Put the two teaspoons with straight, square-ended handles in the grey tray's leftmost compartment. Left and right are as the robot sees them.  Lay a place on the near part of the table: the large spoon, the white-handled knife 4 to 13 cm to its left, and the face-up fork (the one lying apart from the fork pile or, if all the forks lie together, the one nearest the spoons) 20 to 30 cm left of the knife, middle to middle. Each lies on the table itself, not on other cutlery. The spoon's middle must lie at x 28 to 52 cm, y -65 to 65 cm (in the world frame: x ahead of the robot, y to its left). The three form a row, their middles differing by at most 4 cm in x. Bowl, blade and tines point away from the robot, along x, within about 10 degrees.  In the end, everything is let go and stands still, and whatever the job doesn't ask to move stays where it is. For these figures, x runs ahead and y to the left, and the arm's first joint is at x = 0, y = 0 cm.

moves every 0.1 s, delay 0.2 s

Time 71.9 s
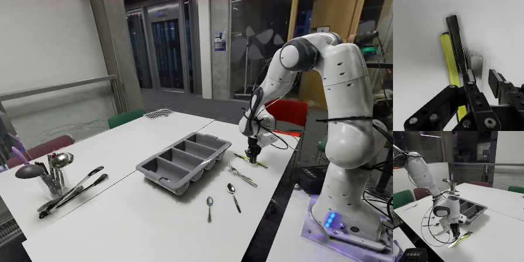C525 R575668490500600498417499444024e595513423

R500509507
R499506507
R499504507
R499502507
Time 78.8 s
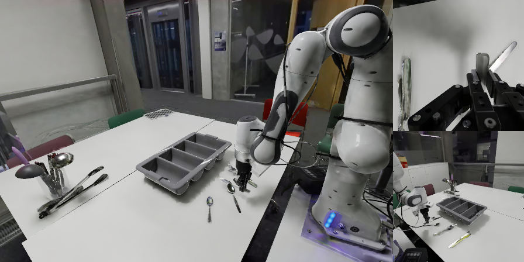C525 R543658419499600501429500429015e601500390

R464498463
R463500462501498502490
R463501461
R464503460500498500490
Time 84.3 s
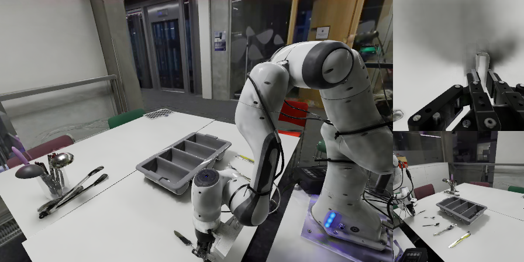C525 R498672357496600503439500420014e567518377

hold
hold
R500501500500500500518
R500501500500500500518
R500501500500500500518
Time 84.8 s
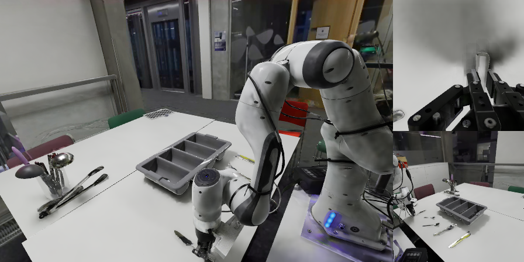C525 R498672357496600503439500420014e567517377

R500501500500500500509
hold
hold
hold
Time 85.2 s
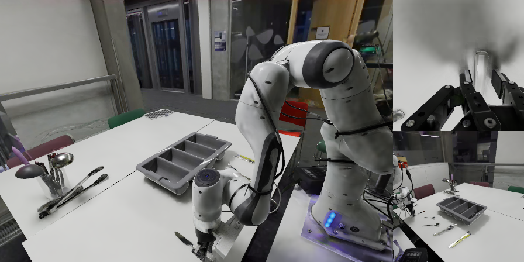C525 R498672357496600503439500421033e567517377

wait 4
R501488501
R502475503
R508468513500502500507
R516465524500505499507
R525470534500510498505
R530477539499513497500
R532484541498514497500
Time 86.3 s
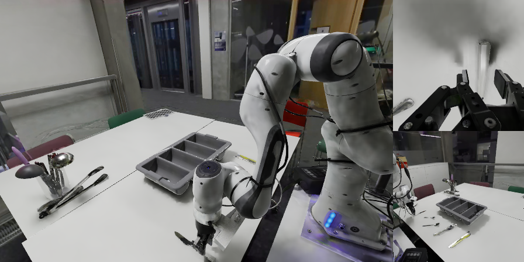C525 R498666361494600504437499423040e572513378

R533489541498515497500
R531493541498515498500
R529495541498515499500
R527495541498516500500
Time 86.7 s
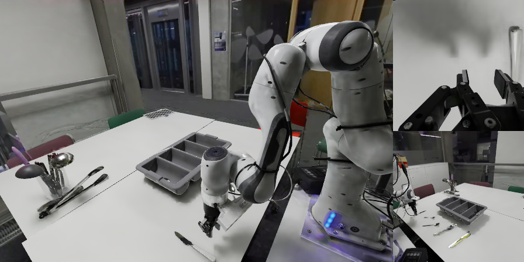C525 R507662373497600504426500433040e579508382

R526496541498516500500
R525495540498517501500
R524495540498517501500
R524495540498517501500
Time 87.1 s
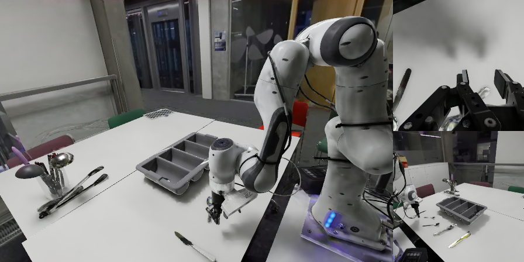C525 R516662386500600504416502446040e584506385

R523495540498517501500
R523496541498517502500
R522496540498516502500
R516496529498511502500
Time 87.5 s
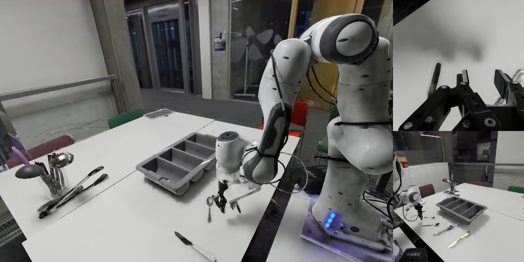C525 R524662398501600503407502462040e588504388

R513496526499509502500
R511495523499508502500
R510496522499508502500
R509496520499507502500
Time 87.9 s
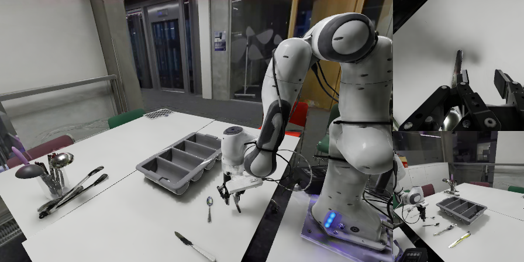C525 R530662408502600502403502475040e590503390

R507496518499505502500
R506496515499504502500
R504496513499503502500
R504496512499503502500
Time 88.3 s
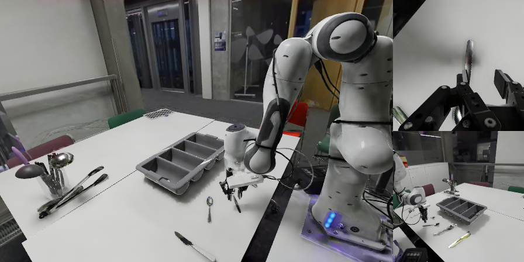C525 R533662413502600501402502482040e591503391

R503496512499503502500
R503496512499503502500
R503496512499503502500
R502496509
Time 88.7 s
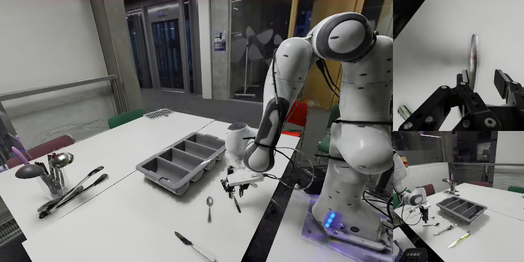C525 R535662415502600501401502486040e592503392

R500496507
R499496505
R499496504
R499496504
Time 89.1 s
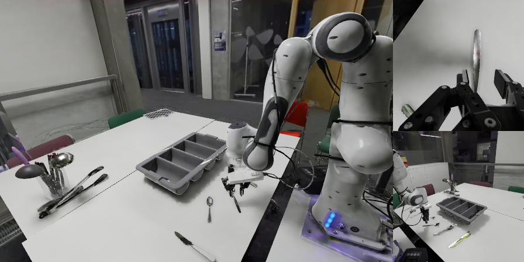C525 R536662417502600500401502489040e592503392

R499496504
R499497503
R499498502
hold
R499500498
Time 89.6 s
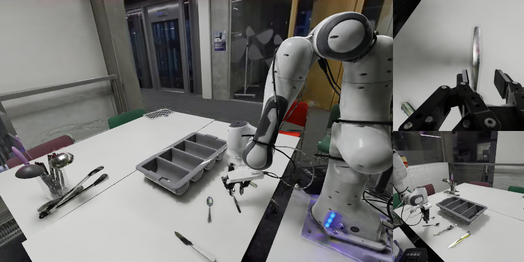C525 R536661418500600500401500489040e593502392

R499500497
R499500498
hold
hold
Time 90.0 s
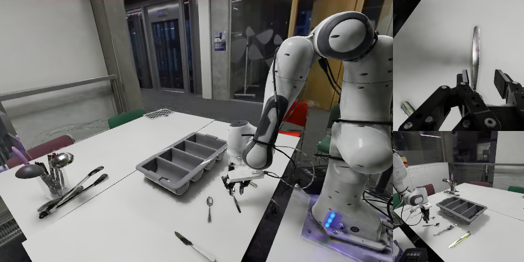C525 R536661418500600500401500488040e593502392

hold
R500509501500500500488
R501517501500500500488
R501523501500500500492
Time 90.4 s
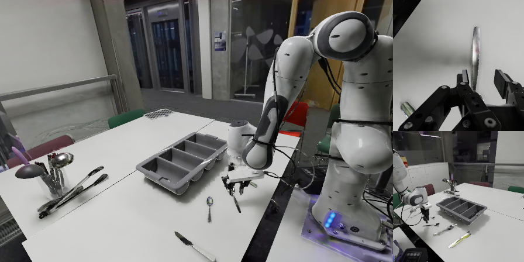C525 R536661418500600500401500488038e593502392

R501522501
R500523501
R499521501
R498520502
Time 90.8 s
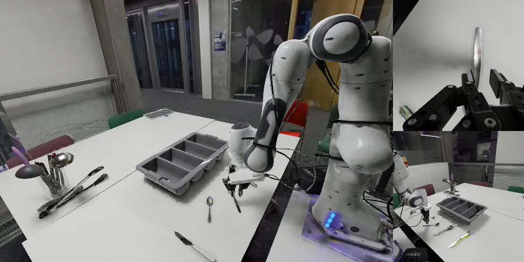C525 R536664418499600500401499489028e591504394

R497519502
R496517502
R495517502
R494517502
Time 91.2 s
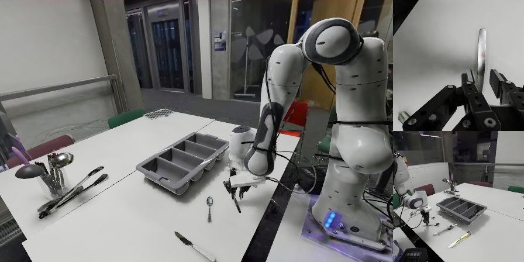C525 R537667418499600500401499489028e587505395

R494517502
R495516503
R495513503
R495511503
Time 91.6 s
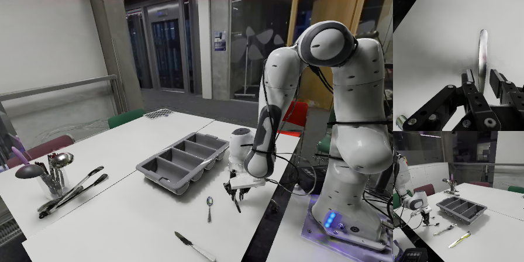C525 R537670418499600500401499489028e585506396

R495510502
R495509502
R495509502
R496508502
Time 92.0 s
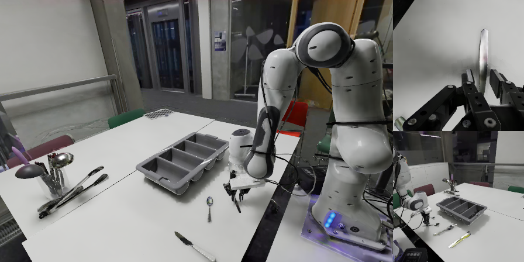C525 R537670418499600500401499489028e584507397

R497507501
R498504501
hold
hold
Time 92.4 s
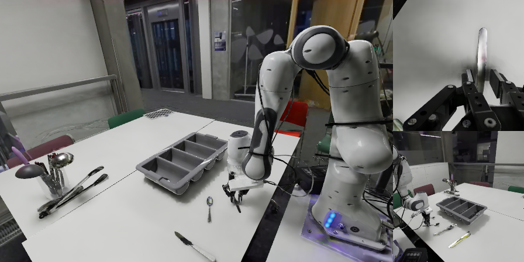C525 R536673418500600500401500488028e582509397

R500498500
R501498500
R501498500
R501498500
R501498500
R501498500
R501498500
R501498500
R501498500
R501498500
R501498500
R501498500
R501498499
R502498499
R502499499
R502499499
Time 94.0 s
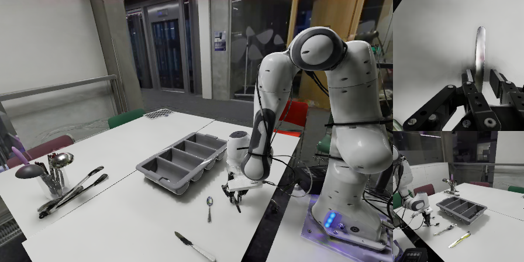C525 R535673418500600500401500488028e581509398

R501499499500500499472
R501499500500500499472
R501500500500500499475
R501500500500500499485
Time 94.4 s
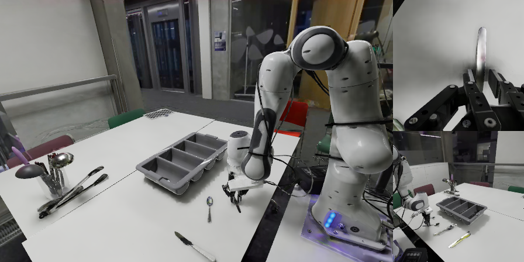C525 R536672418499600500401499488019e581509398

R501500500500500499489
R501500500500500499489
R501490499500500499489
R500480499
R495469493500497500490
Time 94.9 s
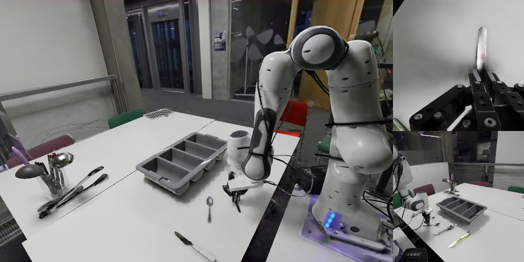C525 R536672419500600500401500488010e582508397

R491461487500494500490
R485463478500489500490
R481468472501484500490
R477477468501481500490
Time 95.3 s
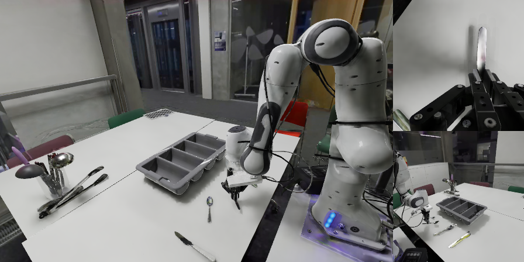C525 R534665417500600499401500486010e588505394

R474485466501479500490
R471492465501479500490
R468497466501479500490
R467500466500479499490
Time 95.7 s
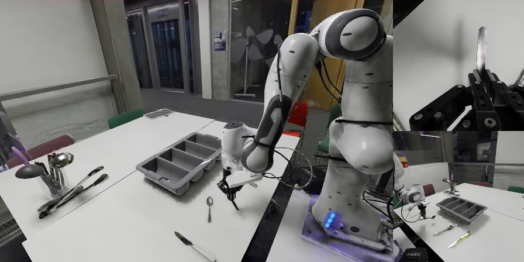C525 R527658407499600500405499468010e594502389

R466502466500478499490
R464505466500478499490
R463509466501478498490
R463513465501479498490
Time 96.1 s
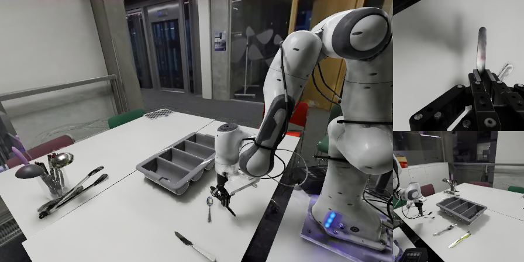C525 R520655396498600500414499449010e593502386

R462516465500479498490
R463522465500479498490
R465526468500479498490
R472525477500484498490
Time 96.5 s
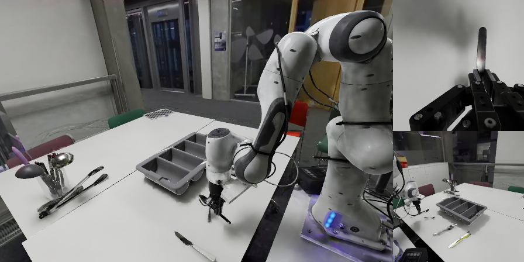C525 R511655386499600500426499432010e588504385

R477529483500490498490
R481530487500493499490
R483530489500495499490
R485526491500497500490
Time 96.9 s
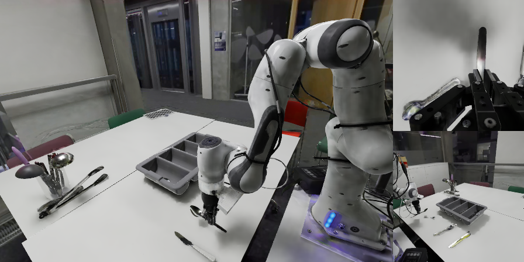C525 R505660380500600500437500422010e580508384

R486524494
R487523496
R487522497
R488522497
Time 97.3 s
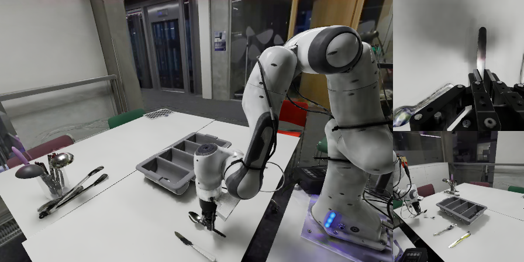C525 R504664378502600500439501421010e576511384

R488522497
R489522497
R489521497
R489518497
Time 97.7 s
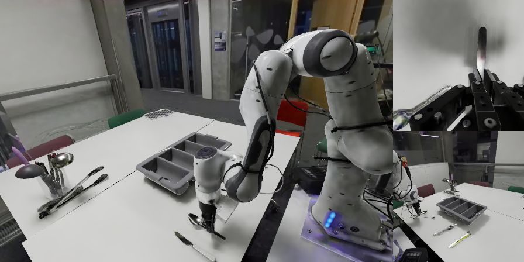C525 R504667378502600500440501420010e573512384

R489515497
R489513496
R489512496
R491511497
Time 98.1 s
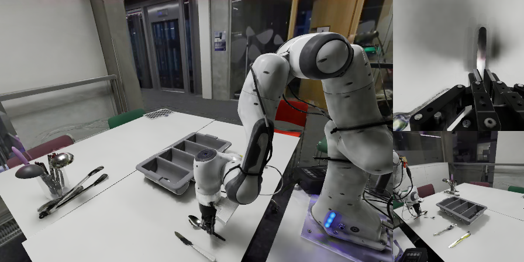C525 R503669378502600500440501420010e571514385

R494509498
R497505499
hold
hold
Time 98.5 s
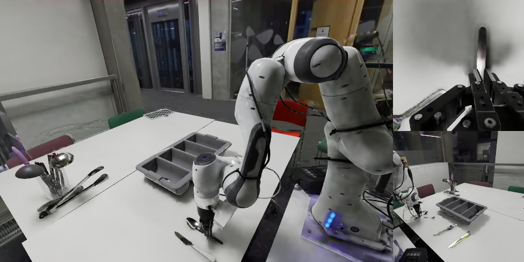C525 R501672377500600500439500420010e569516385

hold
R501499500
R501499500
R501499500
R501499500
R501499501
R501499501
R501499501
R501499501
R501499501
R501499500
R501499500
R501499500
R501499500
R501499500
R501499500
R501499500500499500519
R501499500500499500519
